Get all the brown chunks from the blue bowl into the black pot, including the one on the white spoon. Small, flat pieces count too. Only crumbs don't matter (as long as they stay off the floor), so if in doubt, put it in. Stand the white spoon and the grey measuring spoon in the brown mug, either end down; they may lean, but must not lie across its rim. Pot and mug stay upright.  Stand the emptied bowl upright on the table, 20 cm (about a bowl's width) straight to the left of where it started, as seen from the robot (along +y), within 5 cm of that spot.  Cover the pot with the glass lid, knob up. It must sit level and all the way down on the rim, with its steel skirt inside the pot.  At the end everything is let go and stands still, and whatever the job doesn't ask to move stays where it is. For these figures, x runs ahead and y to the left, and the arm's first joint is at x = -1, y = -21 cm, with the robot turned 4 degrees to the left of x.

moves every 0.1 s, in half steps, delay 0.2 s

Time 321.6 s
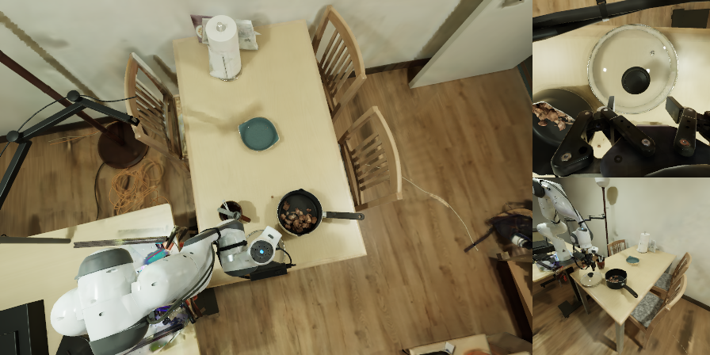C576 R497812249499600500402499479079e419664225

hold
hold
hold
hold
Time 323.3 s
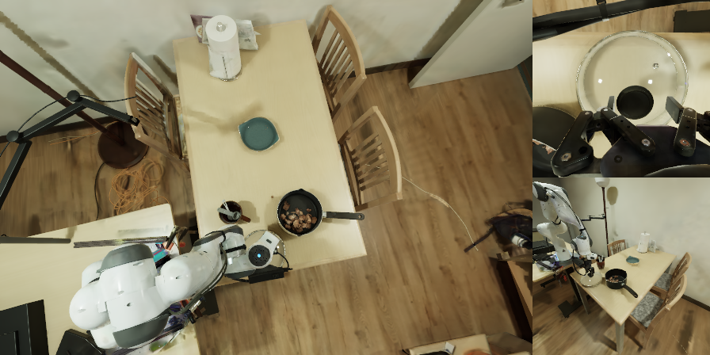C576 R496826244500600498402499481079e428670228

R511502504
R508504504
R502504503502500503460
R500504503501500502460
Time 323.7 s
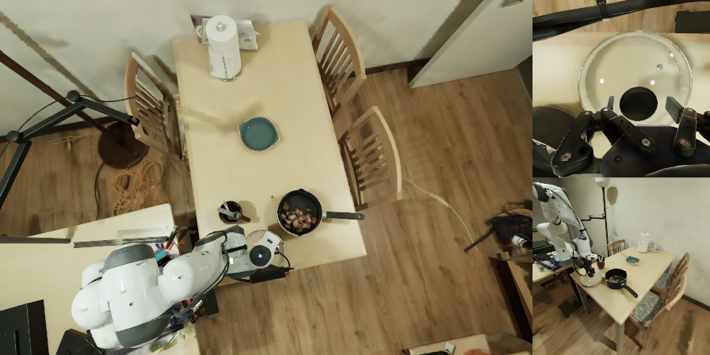C576 R498826245500600499402500479079e429671228

R497502502501500502460
R497500502501500502460
R497498502501500502460
R496498501500502500460
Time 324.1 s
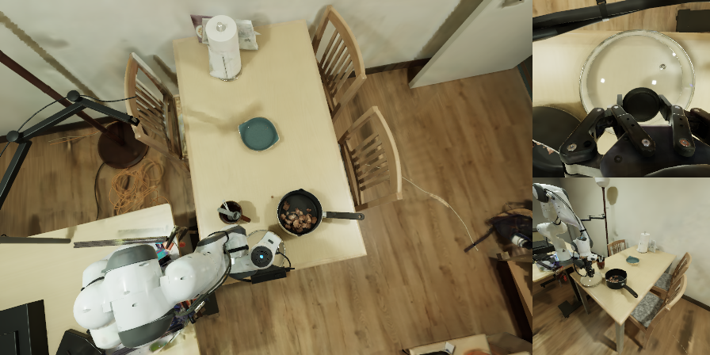C576 R498827245500600500402500479056e430672227

R497498500498502501460
R497498500498502501460
hold
hold
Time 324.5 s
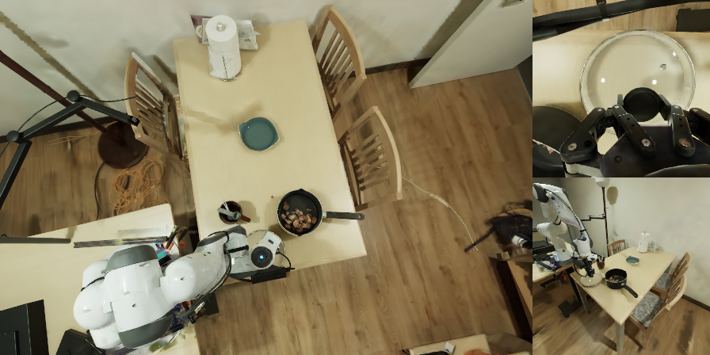C576 R498827245500600500402500479055e430672227

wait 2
R497490500
R497484500
R496454498
R498424497
R500380497
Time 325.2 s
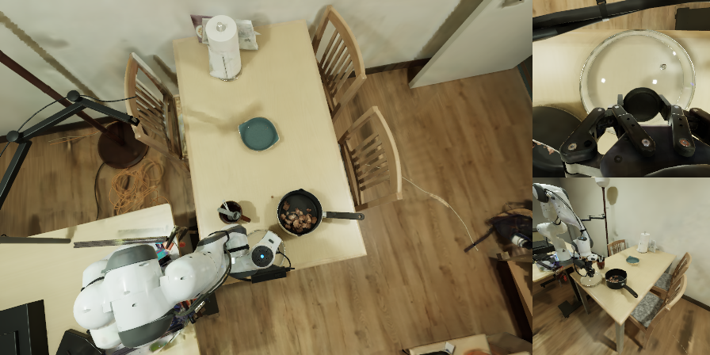C576 R498827245499600500402499480055e429671227

R505344496
R506320495
R501356492501498494490
R499356488
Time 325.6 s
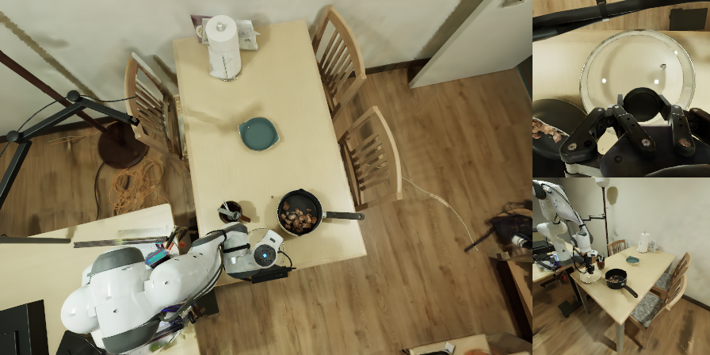C576 R498815246496600500402496480055e422666225

R511360502498498497490
R526354518496498498490
R551378537496498498490
R566408550496498498490
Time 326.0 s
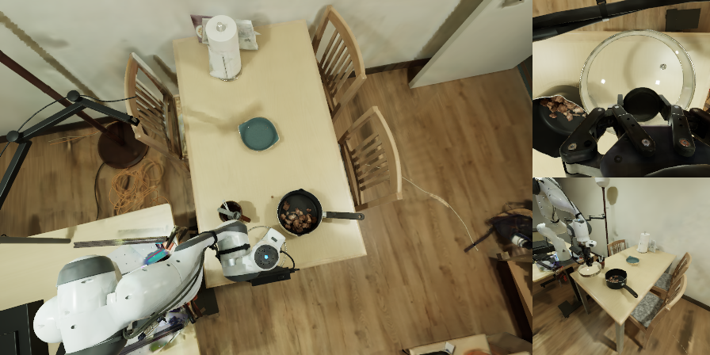C576 R498795248495600501402496480055e411659221

R575440556494498499490
R564468542494498499490
R572488545493498500490
R579498548493500500490
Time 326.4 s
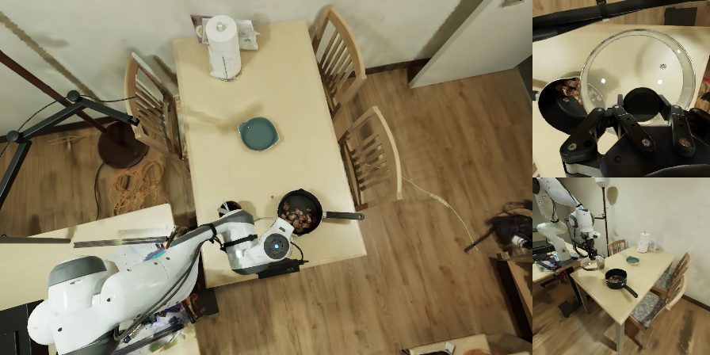C576 R505781257494600501402494480055e409659222

R589498558493500500490
R579496548
R582500551494500499490
R583502553496500501490
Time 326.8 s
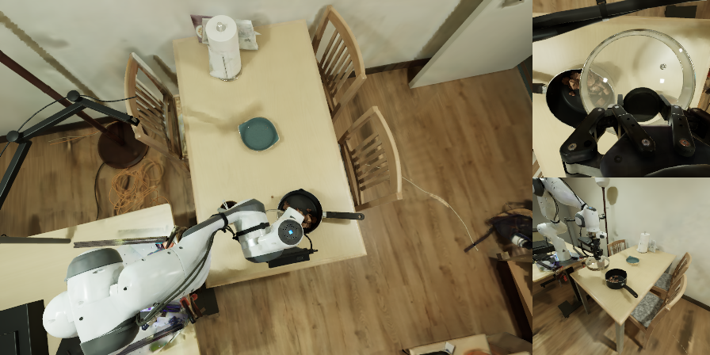C576 R513781265491600500402491480055e417663227

R590504559
R580504549
R582514551496500501490
R580522552
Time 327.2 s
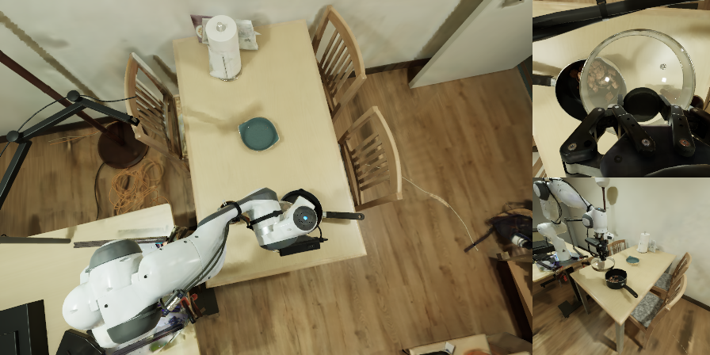C576 R520782273489599500403489480055e424669231

R584526554496500501490
R576524547
R572526541
R563526533497500500490
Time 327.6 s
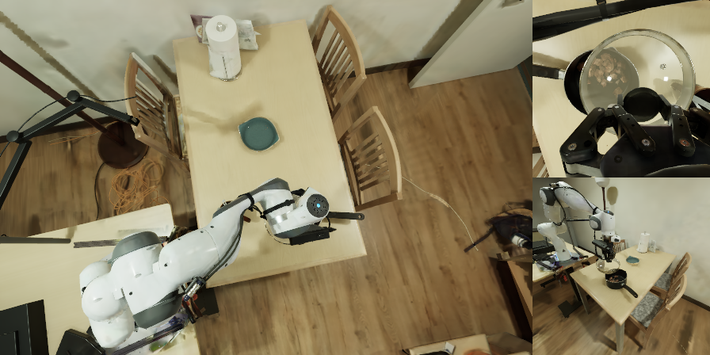C576 R527786281487599499403487479055e433677236

R558522526
R551518521
R546512518
R541508514
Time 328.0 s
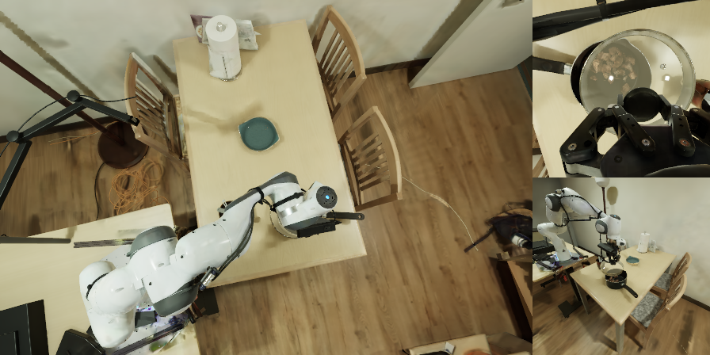C576 R533791287485599498403485479055e440686240

R537504512
R534502509
R534502509498502497490
R533502507
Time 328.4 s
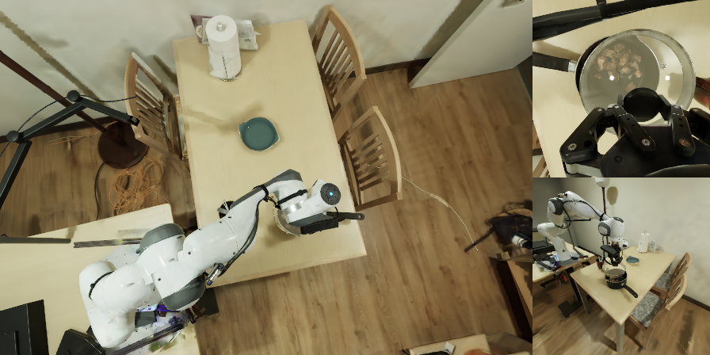C576 R536794289485599498404485479055e442691241

R529500505
R527498502
R524494499
R520492497
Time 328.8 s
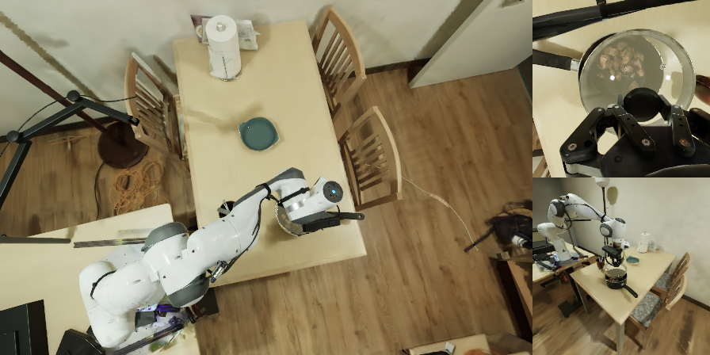C576 R537795291484599497404484479055e444694242

R519490495
R518490494
R515492493
R512496493
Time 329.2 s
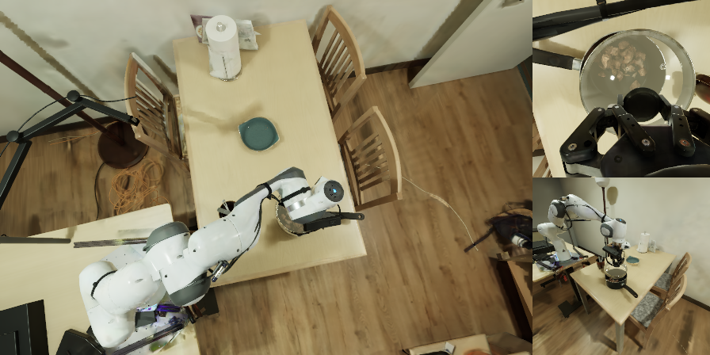C576 R539795291485599498403485480055e444695243

R508500491
R504502495
hold
hold
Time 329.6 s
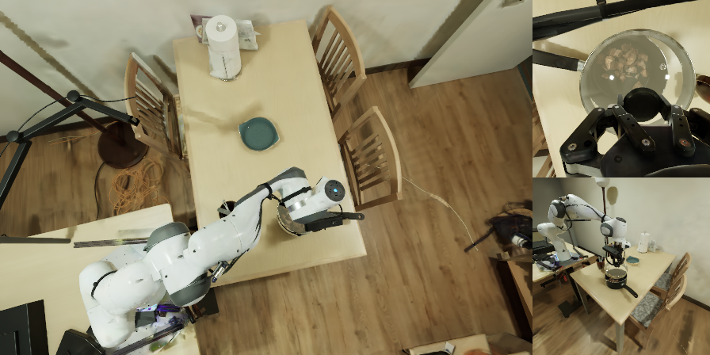C576 R540794290486599497403486480055e445696243

hold
hold
hold
hold
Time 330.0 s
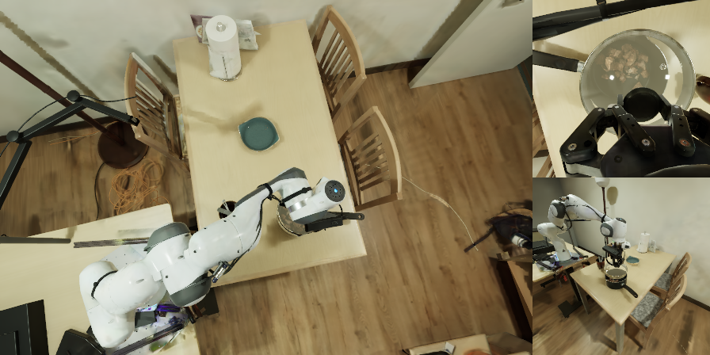C576 R540794290486599497403486480055e445696242

hold
R494514495
R486530491
R486540491
R487548492
R492544496
R496538498
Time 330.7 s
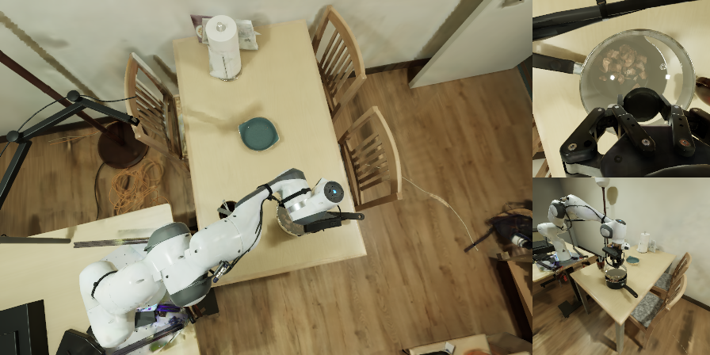C576 R538798289485599496403484480055e445696242

R498528501
R500518500
R504510502
R507506502
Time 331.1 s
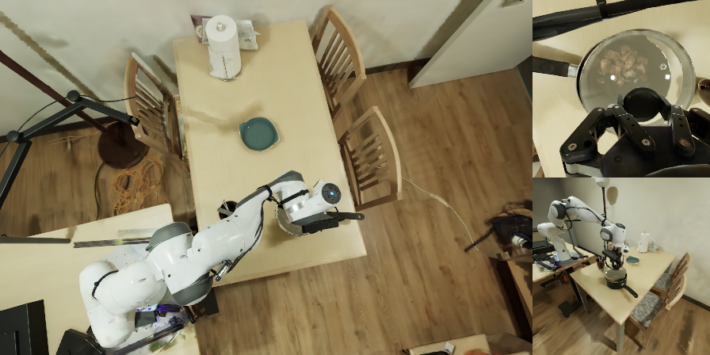C576 R538802289484599496403484480055e446697243

R515506503
R524506505
R529506505
R532506506
R524508505502498496490
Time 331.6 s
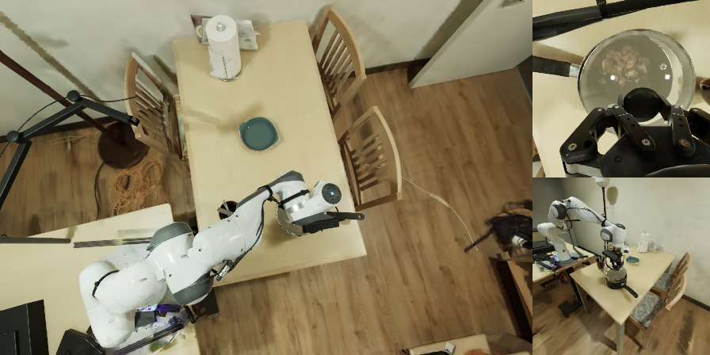C576 R540803290485599497403485480055e446698243

R515510503502498496490
R507512502502498493490
R504512502503498490490
R501514502503498488490
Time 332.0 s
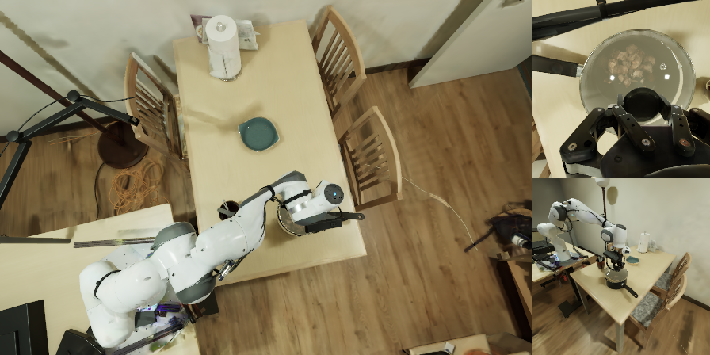C576 R542804290486599497403486481055e447700243

R497514500503498485490
R493510498503498485490
R489504496503498485490
R485498494503498485490
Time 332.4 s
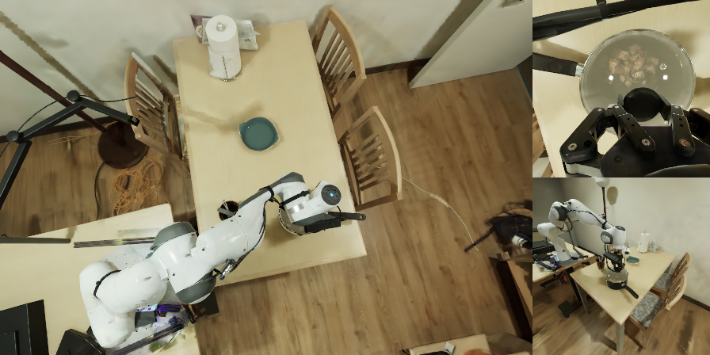C576 R543807291490599498403490480055e447700243

R484496492502500486490
R481496492500500487490
R478496491502500489490
R477494490501500492490
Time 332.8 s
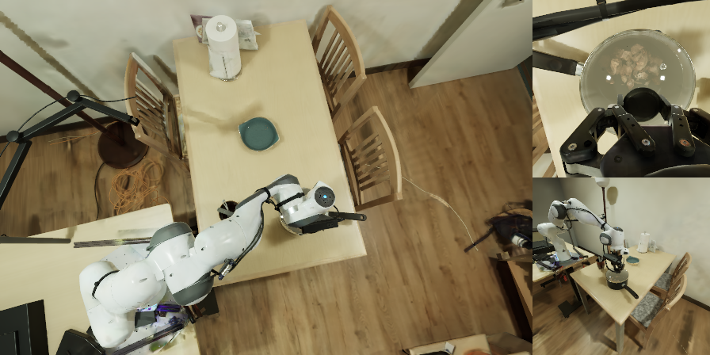C576 R543809291495600500402495480055e446697243

R477494490501500494490
R478492491
R480492490
R481492492
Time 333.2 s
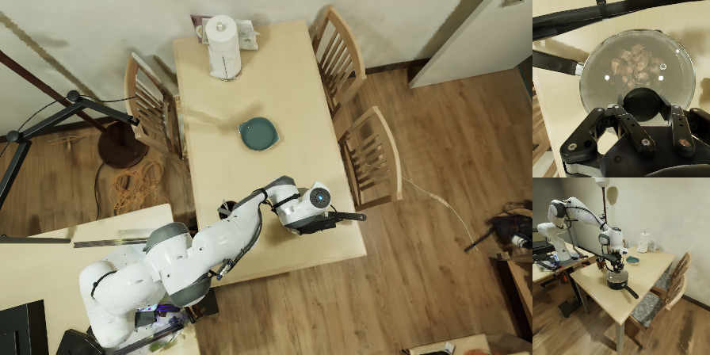C576 R542809291498600501402498479055e444695242

R481492492
R483494491
R483500491
R486506491
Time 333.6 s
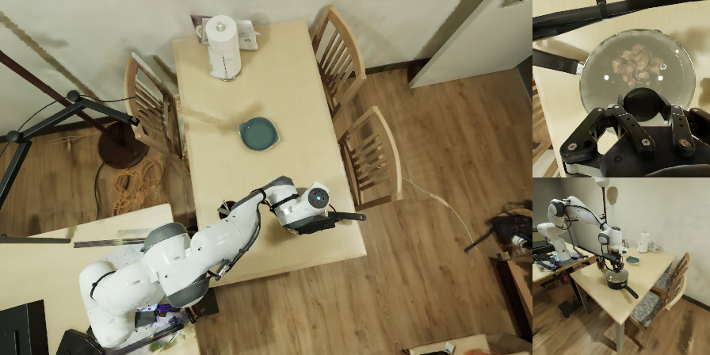C576 R541807291500600501402500479055e443693242

R490508493
R496508495
R502506499
R504502499
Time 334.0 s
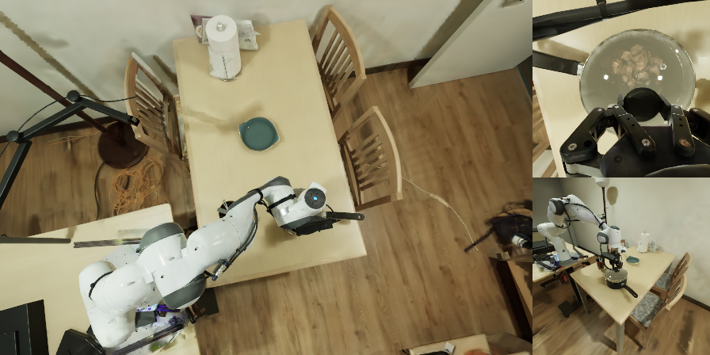C576 R539808290499600500402500479055e442691242

R506502501
R505502504
R505502504
R505502504
R505502504
R505502504
R505500504
R505500504
R505508504
R505516504
R506524505
R508530504
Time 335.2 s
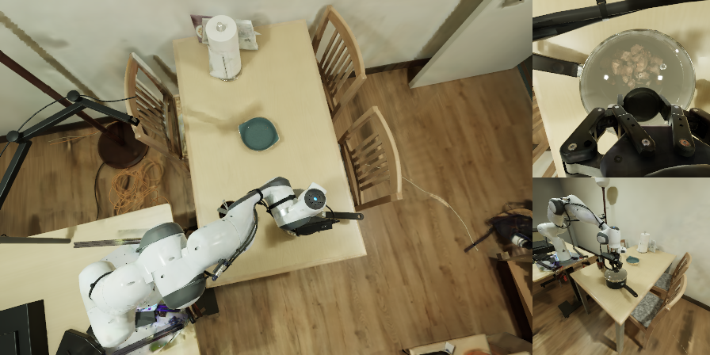C576 R539808289499600500402499480055e442691242

R509524506
R509516506
R509508506
R506504505
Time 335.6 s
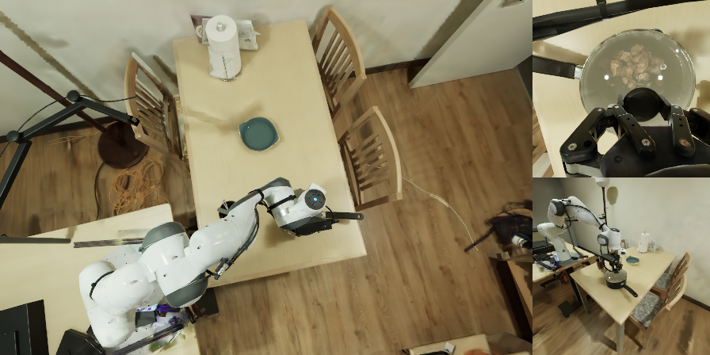C576 R539811289498600500402498480055e443693242

R506504505500500497526
R506504505500500497526
R506504505500500497526
R501506502500500500518
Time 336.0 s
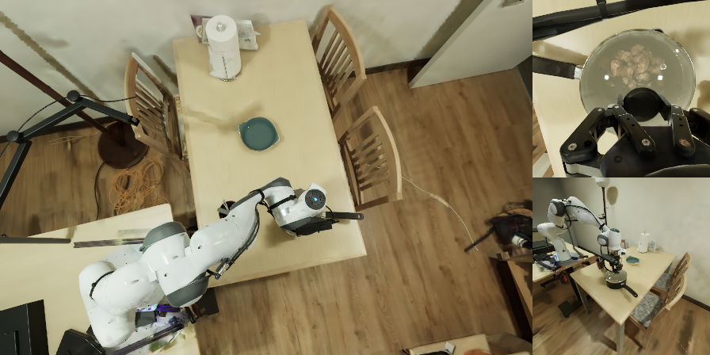C576 R540811290499600500402499480062e443693243

R496512498498500501510
R493514498
R493512498
R496506498
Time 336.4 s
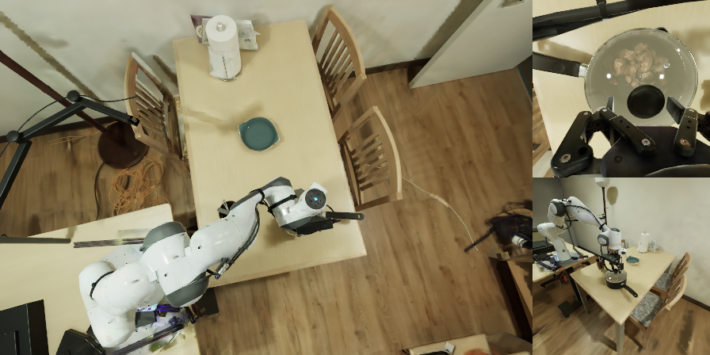C576 R541811290500600501402500480081e443693243

hold
hold
hold
hold
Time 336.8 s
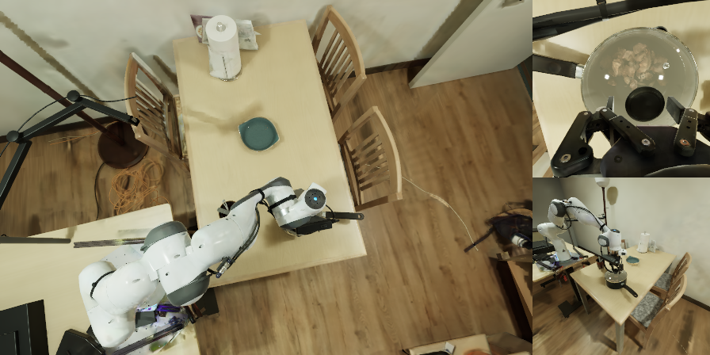C576 R540812290499600500402499480081e443694243

R500472500
R499446498
R496416498
R491392494
R484380492
R483378491
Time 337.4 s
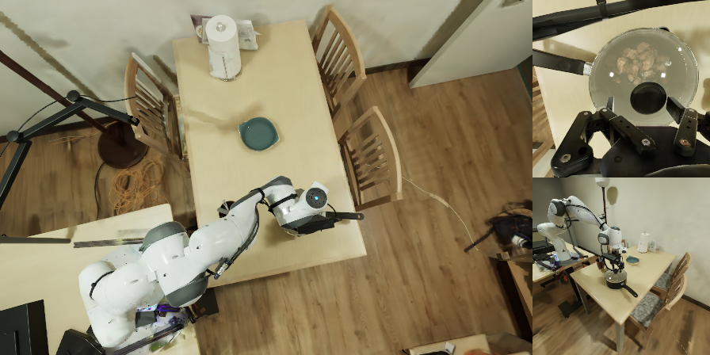C576 R542805291502600501402502480081e442691242

R482414489
R480450487496498505500
R480482487496498505500
R482498489496498505500
